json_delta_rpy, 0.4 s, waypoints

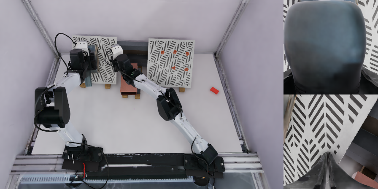R 533 218 126, 78 60 -21, 61 -79 1, 0. L 484 359 164, 90 13 -42, 13 -99 -2, 65. Camera -173 -6 928, 51 4 -86, 8 -100 0

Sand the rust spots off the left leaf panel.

{"right": {"position": {"x": -1.3, "y": -4.7, "z": -30.2}, "rotation": {"roll": -2.5, "pitch": 2.0, "yaw": -0.3}}, "left": {"position": {"x": -29.8, "y": 5.1, "z": 38.1}, "rotation": {"roll": -0.2, "pitch": -3.3, "yaw": -5.8}, "grip": 0.29}}
